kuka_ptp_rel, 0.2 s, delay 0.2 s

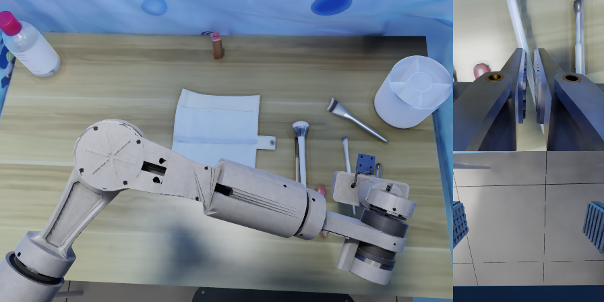R joints -62 50 99 -114 75 129 -43, 394 -415 131, -1 2 -100, 100 -3 -1, 81. L joints -16 102 3 -74 -83 65 -98, 419 -107 71, 31 -15 -94, -18 -98 10, 5. Camera 235 92 768, 33 7 -94, 6 -100 -5

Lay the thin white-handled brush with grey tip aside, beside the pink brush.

L: PTP_REL {A1 0.66, A2 0.43, A3 0.60, A4 -0.51, A5 1.02, A6 -0.73, A7 -0.45}
L: GRIP(0.0)
